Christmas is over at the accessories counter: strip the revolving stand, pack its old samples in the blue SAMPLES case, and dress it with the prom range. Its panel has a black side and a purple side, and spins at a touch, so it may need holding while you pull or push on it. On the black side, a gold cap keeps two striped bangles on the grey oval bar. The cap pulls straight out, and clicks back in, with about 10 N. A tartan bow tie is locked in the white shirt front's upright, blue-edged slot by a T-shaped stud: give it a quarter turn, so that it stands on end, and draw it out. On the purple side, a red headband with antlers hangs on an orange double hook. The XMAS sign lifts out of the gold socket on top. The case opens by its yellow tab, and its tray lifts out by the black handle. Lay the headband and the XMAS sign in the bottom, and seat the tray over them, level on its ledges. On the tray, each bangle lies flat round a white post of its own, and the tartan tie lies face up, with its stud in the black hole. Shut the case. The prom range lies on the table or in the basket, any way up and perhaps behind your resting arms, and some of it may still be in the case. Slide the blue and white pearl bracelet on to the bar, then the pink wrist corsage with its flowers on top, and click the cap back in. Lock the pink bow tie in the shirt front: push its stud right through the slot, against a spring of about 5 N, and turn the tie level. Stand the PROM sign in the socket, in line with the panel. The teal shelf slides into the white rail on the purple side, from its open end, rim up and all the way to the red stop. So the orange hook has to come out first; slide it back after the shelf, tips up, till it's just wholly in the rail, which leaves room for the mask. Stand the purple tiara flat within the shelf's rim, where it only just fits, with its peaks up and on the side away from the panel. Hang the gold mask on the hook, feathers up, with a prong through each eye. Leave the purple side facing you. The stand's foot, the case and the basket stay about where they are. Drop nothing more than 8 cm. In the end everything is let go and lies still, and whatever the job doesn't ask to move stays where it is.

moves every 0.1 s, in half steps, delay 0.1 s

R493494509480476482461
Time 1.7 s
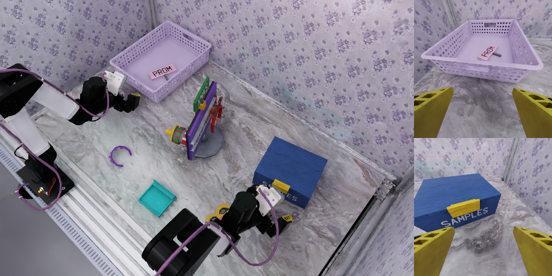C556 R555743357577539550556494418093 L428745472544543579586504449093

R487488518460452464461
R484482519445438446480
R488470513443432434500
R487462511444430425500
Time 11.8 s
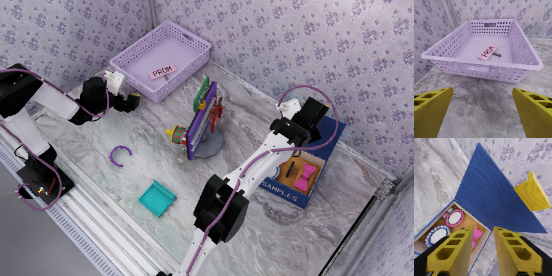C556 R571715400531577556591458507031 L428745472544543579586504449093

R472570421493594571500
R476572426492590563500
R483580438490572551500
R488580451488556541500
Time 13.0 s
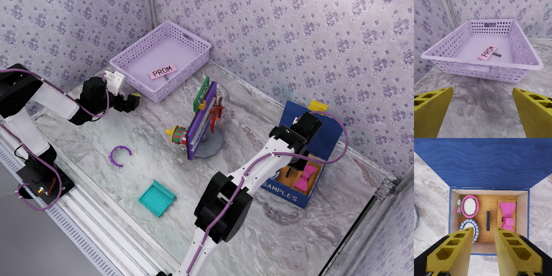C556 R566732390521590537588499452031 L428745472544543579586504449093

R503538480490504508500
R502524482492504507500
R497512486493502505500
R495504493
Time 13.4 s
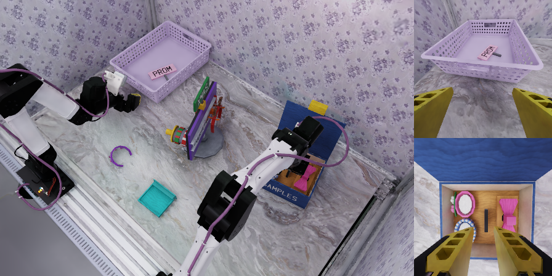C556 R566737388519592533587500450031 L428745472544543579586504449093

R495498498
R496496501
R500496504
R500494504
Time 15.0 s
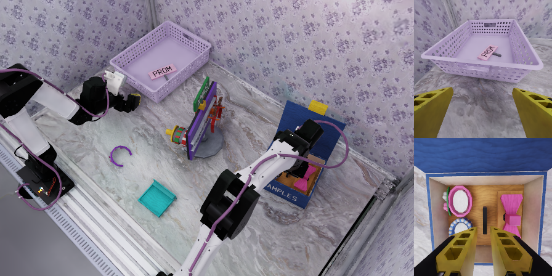C556 R567742387518594530586500449019 L428745472544543579586504449093

R508510510
R507510506
R503512503
R503512501
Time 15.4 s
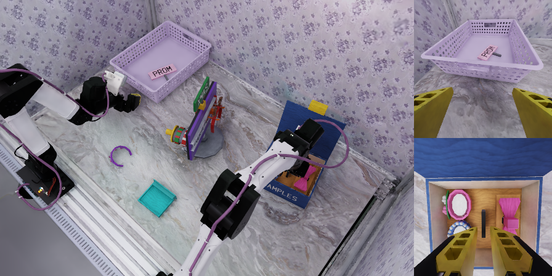C556 R568741388519593531586499449019 L428745472544543579586504449093

R503512501
R503512501
R500512500
R500510500
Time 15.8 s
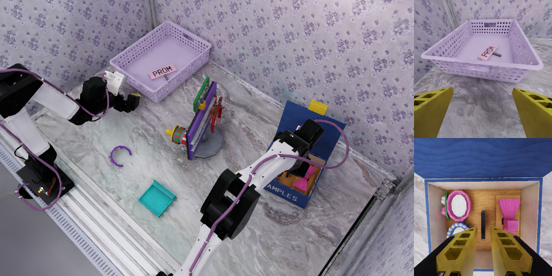C556 R568742388520593531586499449019 L428745472544543579586504449093

R500506500
hold
hold
hold
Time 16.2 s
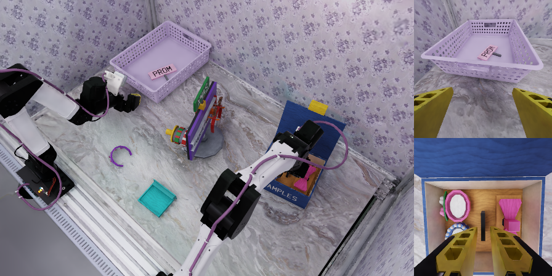C556 R568743388520593532586499449019 L428745472544543579586504449093

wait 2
R502512506
R505524513503500501500
R508528514
R506524515
R502516512
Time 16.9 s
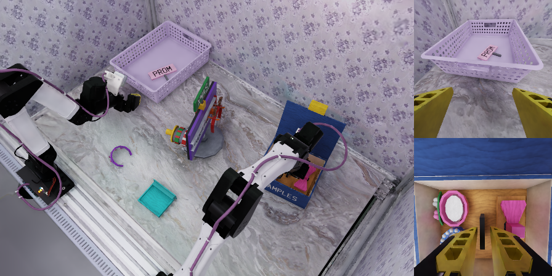C556 R569747389520593531586499449019 L428745472544543579586504449093

R500512511
R499506509
R498502507
R498500507
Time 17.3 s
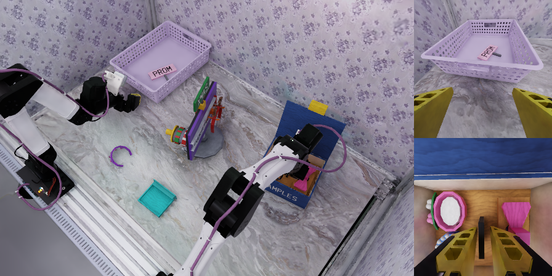C556 R569749389520593532586499449019 L428745472544543579586504449093

R496500506
R496500506
R496500506
R496498506
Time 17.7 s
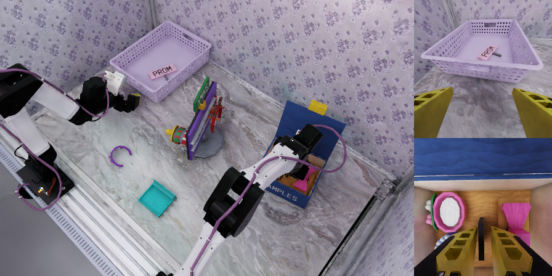C556 R570749390520593532586499449019 L428745472544543579586504449093

R498498505
R497498503
R497500503
R497498503
R497498503
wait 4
R500498500500498500481
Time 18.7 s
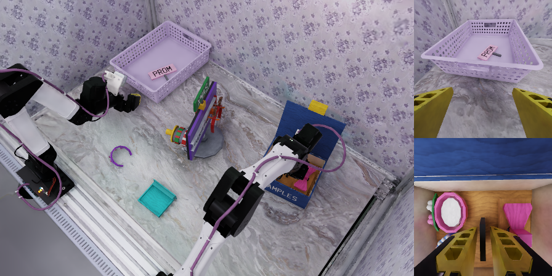C556 R569749390520593532586499449019 L428745472544543579586504449093

R500498500500498500481
R500498500500498500494
R502500499500500500494
R502498499500500500494
R495482491495500504494
R487464483492500507494
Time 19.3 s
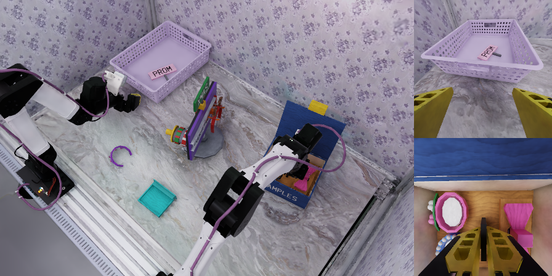C556 R569749390520593532586499449007 L428745472544543579586504449093

R491440488493500505494
R495422491496500501494
R499426496499500498494
R502438499501500497494
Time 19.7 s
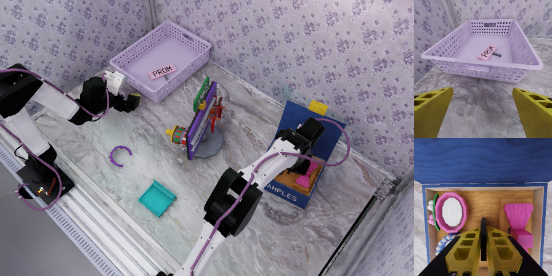C556 R569742390519593531586500449007 L428745472544543579586504449093

R501458497
R501470497
R499482496
R499484496
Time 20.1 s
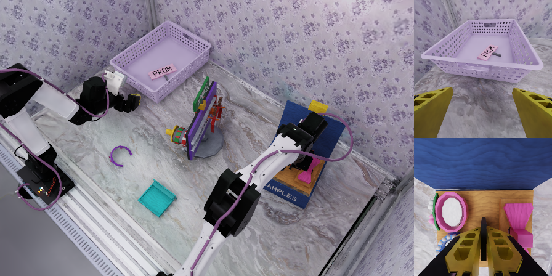C556 R569737390519593532586499449007 L428745472544543579586504449093

R501484497
R501482497
R502484499
R502488499
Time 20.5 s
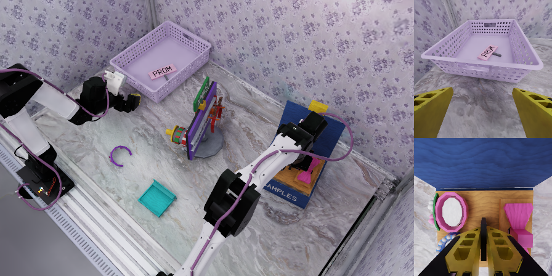C556 R569736390519593531586500449007 L428745472544543579586504449093

R502490499
R501492497
R502492499
R502494499
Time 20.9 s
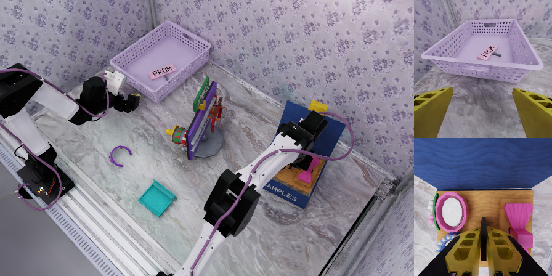C556 R569736390519593531586500449007 L428745472544543579586504449093

R502494499
R502494499
R500494500
R500494500
R500496500
R500496500
R500496500
R500496500
R500496500
R500496500
R500496500
R500496500
hold
R486488464496534506494
R472478427492570514494
R453454394490598514494
R442432376492612514494
R441432375497618508494
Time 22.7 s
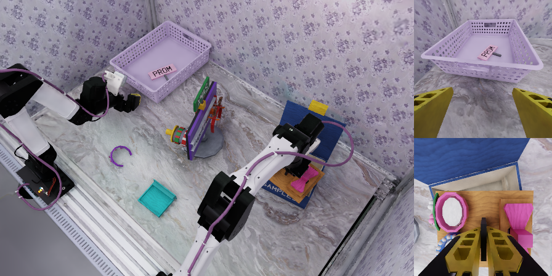C556 R565732381522595523568502427007 L428745472544543579586504449093

R444444376498622507494
R449484376500622504494
R451516377501622502494
R445558373497618499494
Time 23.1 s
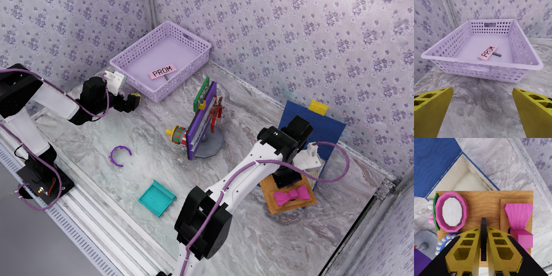C556 R556721364529595511519506402007 L428745472544543579586504449093

R447580377498616494494
R450596384496606491494
R454600391495598487494
R467590408495582487494
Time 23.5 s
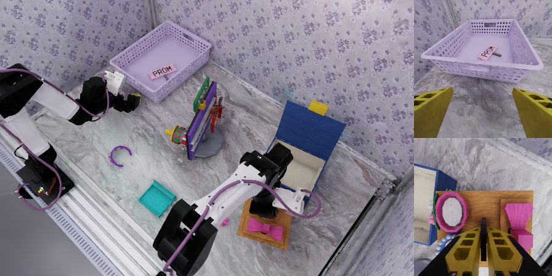C556 R544735344527596492467501406007 L428745472544543579586504449093

R475576422494568485494
R489558444496552484494
R498550456495540487494
R499548464492528490494
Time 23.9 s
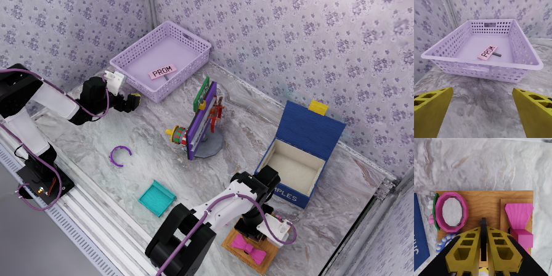C556 R539747334526595482440502420007 L428745472544543579586504449093

R498552467489520494494
R497550469488512496494
R498544473487508499494
R498540473485506501494
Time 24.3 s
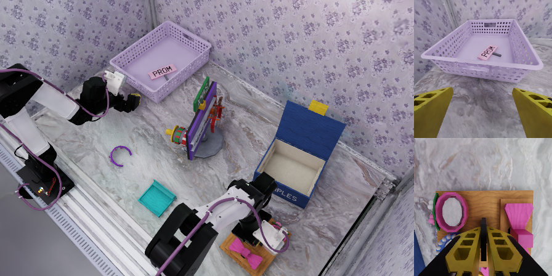C556 R538753332528594483434506425007 L428745472544543579586504449093

R495540470482506503494
R492536469482506505494
R492530467481506505494
R492526469482506505494
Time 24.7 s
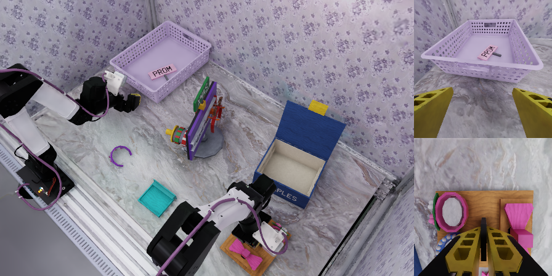C556 R538755332528594483434506425007 L428745472544543579586504449093

R492524469482504505494
R492522469482504505494
R492522469482504505494
R491518471484504504514
R493510477488504502512
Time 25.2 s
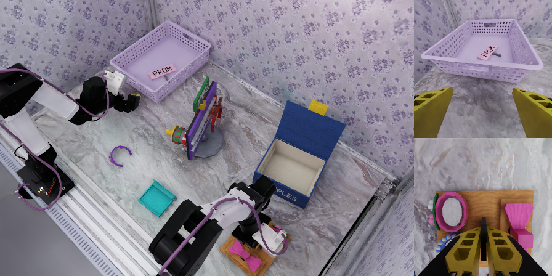C556 R538756331528594479434503425008 L428745472544543579586504449093

R494506483493502503510
R493504488495502504500
R492504490495500504500
R493502492
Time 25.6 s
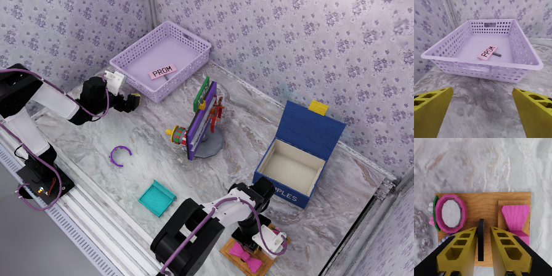C556 R538757330528593476433501426019 L428745472544543579586504449093

R496502495
R496500495
R497500497
R497500497
R497500497
hold
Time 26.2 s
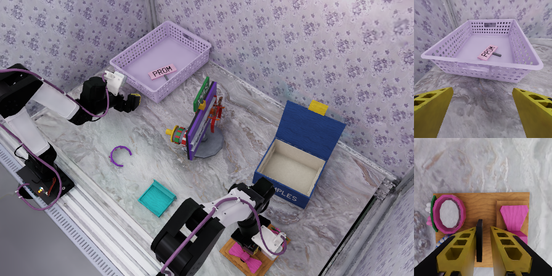C556 R538757329527593475433500426019 L428745472544543579586504449093

hold
hold
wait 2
R485474506498496507500
R468448510494494513500
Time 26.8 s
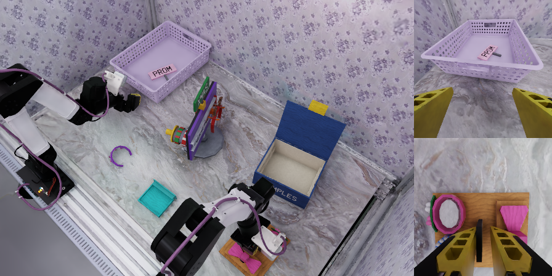C556 R537757328526593474433499426019 L428745472544543579586504449093

R460424545505474518540
R455410584518456519540
R437404616531430520529
R422400632541410523509
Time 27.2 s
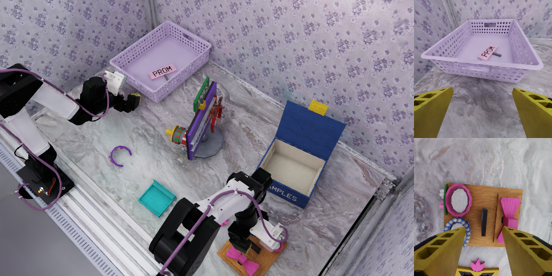C556 R533749333522594475442492419060 L428745472544543579586504449093

R412398640546396521505
R410398646550390519500
R409396648553386516500
R406392652554382514500
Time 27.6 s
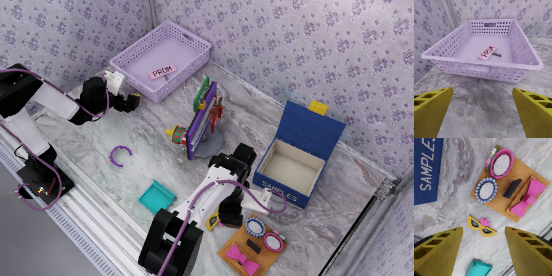C556 R522737351517599501486503401066 L428745472544543579586504449093

R403388650559380508500
R401384649562380504500
R401388645563380502500
R402386647566382498500
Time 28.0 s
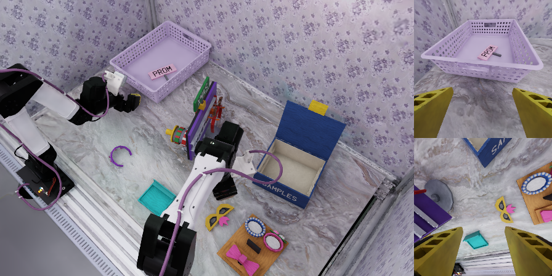C556 R508722371502596529543526414066 L428745472544543579586504449093

R410394646565394497500
R418398645566404494500
R428418632560424494500
R437434622554438496500
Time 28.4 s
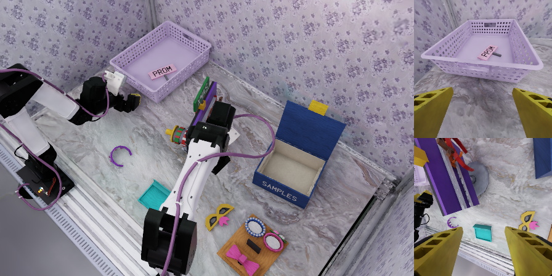C556 R499714385487590542572538442066 L428745472544543579586504449093

R446460595542456499500
R456474577535470502500
R465468560532480501500
R472462551530484501500
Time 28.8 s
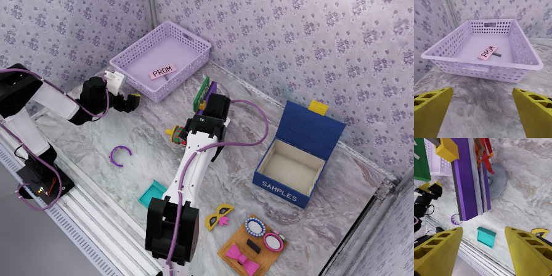C556 R495715393480587545580541457066 L428745472544543579586504449093

R475464546529484502500
R476466543527486503500
R476466543527486503500
R475466542527486503500
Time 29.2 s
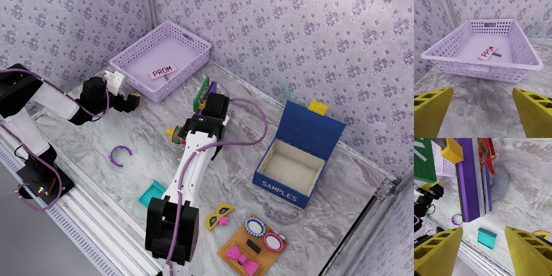C556 R494714394480586547581542459066 L428745472544543579586504449093

R480468538524488502500
R488472530520492501500
R496478523515496501500
R499484515511498500500
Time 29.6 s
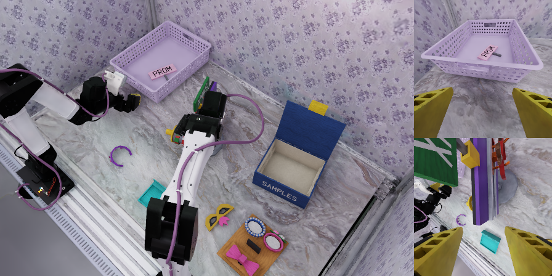C556 R491712398475582552582546467066 L428745472544543579586504449093

R502488510506500500500
R501492504
R503494501
R502496499
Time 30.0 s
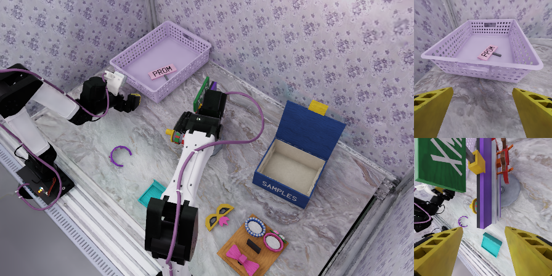C556 R491711399475580554582547469066 L428745472544543579586504449093

R502496499
R502496499
R502496499
R502496499
R502496499
R502496499
R502496499
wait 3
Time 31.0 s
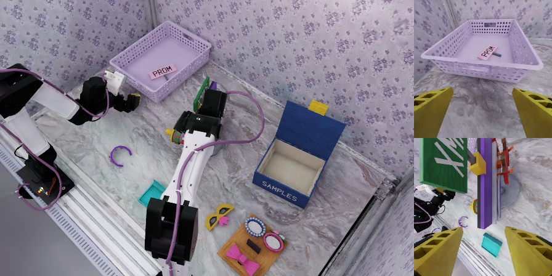C556 R491710399475580555582547469066 L428745472544543579586504449093

hold
R499512513501502497500
R496524529506502498500
R490540536504502499500
R488558535
R490572525494502500500
R494570517489502500500
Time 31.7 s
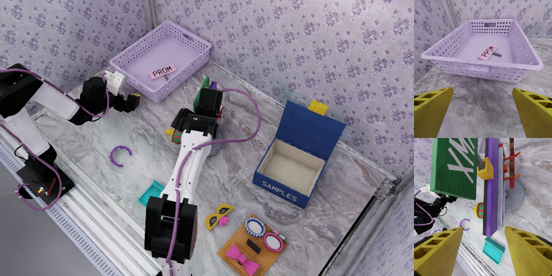C556 R489712403475578558583548472066 L428745472544543579586504449093

R501552513491504499500
R503540507493504498500
R504532505496504500472
R503532503496502500472
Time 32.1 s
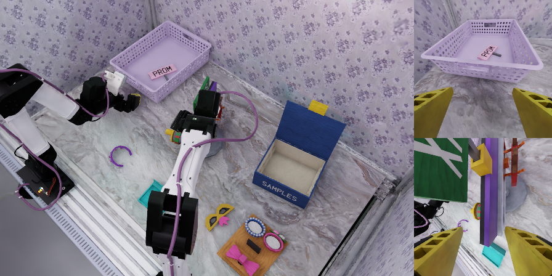C556 R488715405475579556583548470060 L428745472544543579586504449093

R503532503496502500485
R503534501494502500500
R503530501494502500500
R501522502
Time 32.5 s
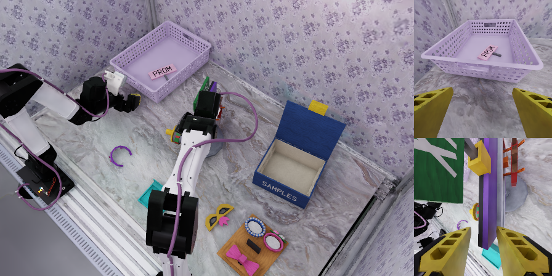C556 R488717405475579556583548470039 L428745472544543579586504449093

R505516479494472500500
R510514458492440501500
R524506461494424500500
R541490472502424499500
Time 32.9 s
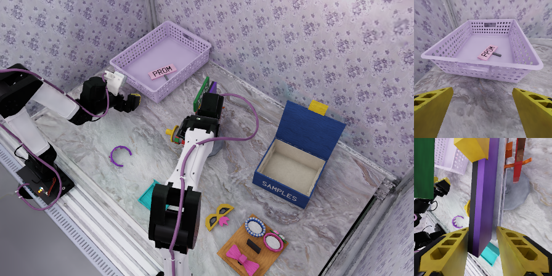C556 R491721404467582548588545483039 L428745472544543579586504449093

R546478497521424492500
R542464516539424489500
R542468510552428491500
R544474496559432492500
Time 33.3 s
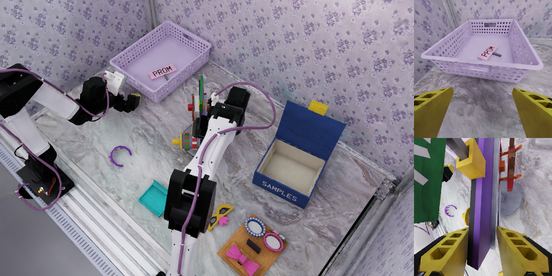C556 R500720408458578546591538518039 L428745472544543579586504449093

R544484487559438492495
R542494493558442491495
R531494503555446488500
R521492511553448488500
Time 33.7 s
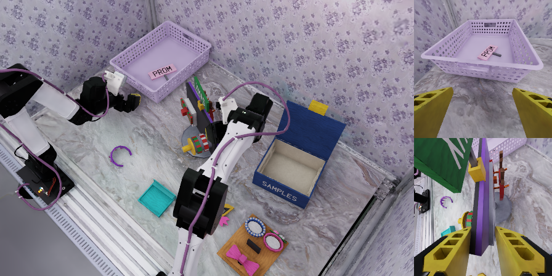C556 R508719407451570553586526545035 L428745472544543579586504449093

R513484512549454494500
R511474513549458499500
R515468511546464504500
R516470509544468509500
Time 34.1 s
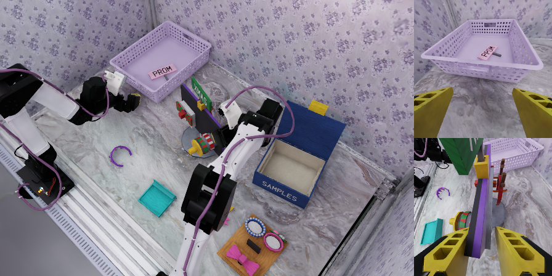C556 R512721410443561556574507567035 L428745472544543579586504449093

R515474507535476512500
R514478503527482513500
R505476496518488513500
R499474492511490513500
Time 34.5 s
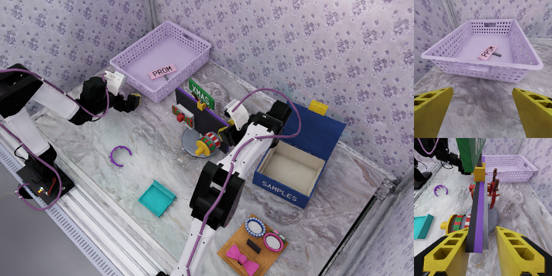C556 R516722413439553558568497574035 L428745472544543579586504449093

R496474489507494512500
R496474489505496513500
R495478487503496514500
R495478487501498515500
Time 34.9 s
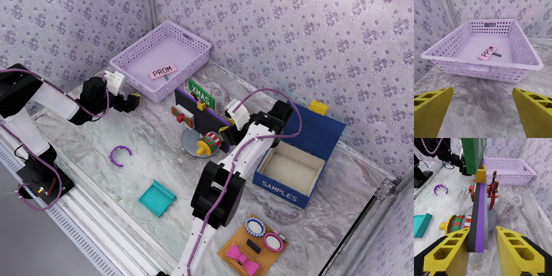C556 R515721413438552558566496575035 L428745472544543579586504449093

R498480488501498513500
R496488491500498511500
R495494493498498507500
R494500496
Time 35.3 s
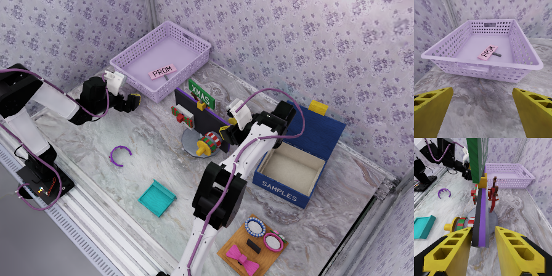C556 R515718412435548559566497575035 L428745472544543579586504449093

R497502499
hold
hold
hold
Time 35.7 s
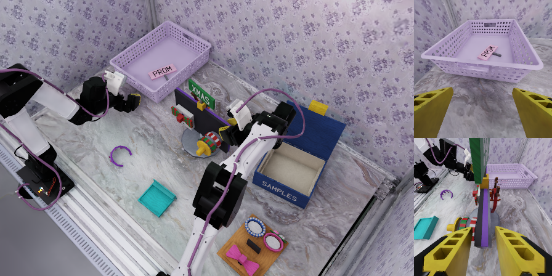C556 R515718411434548558566499575035 L428745472544543579586504449093

R501502502502500499484 L502522467481498505460
R501502502502500499484 L505542434461494511460
R501502502502500499492 L536522403453498507468
L557488392456502502488
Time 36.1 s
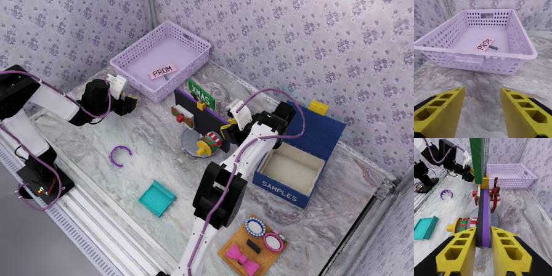C556 R515718411434548558566499575019 L430749466544552573585501447051

L572464391460502496494
L571462387460502496500
L567470384457500499500
L565474383456500502500
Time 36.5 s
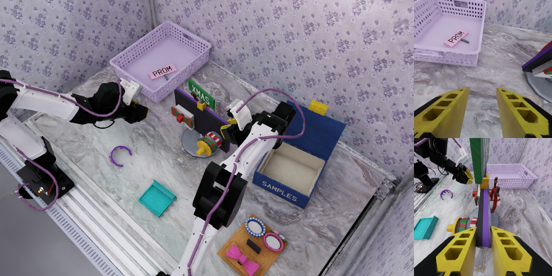C556 R515718411434548558566499575019 L446741448554561558579487440042

L565470385456500502500
L568472386456502502500
L568480386455504504500
L570486379453506507500
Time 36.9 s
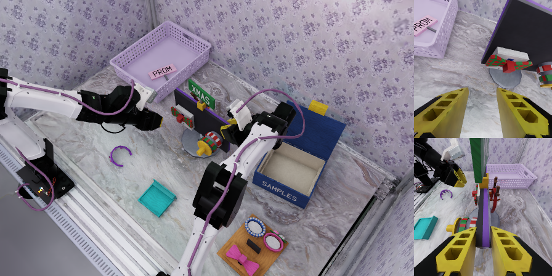C556 R515719412434548558566499575019 L462733429560568542574472438042

L573482376455510504500
L577478376455510504500
L573478389460510502500
L571476400466510500500
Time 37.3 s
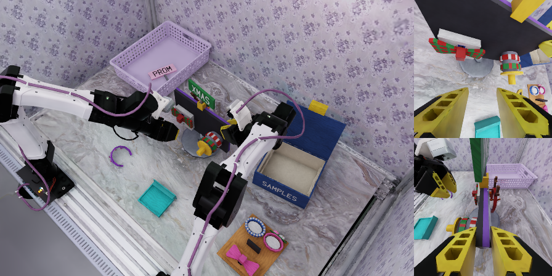C556 R515719412434547558566499575019 L477727410565573523568459439042

L559494424473508502500
L554512445480506503500
L535530469486502508500
L524538484490500508500
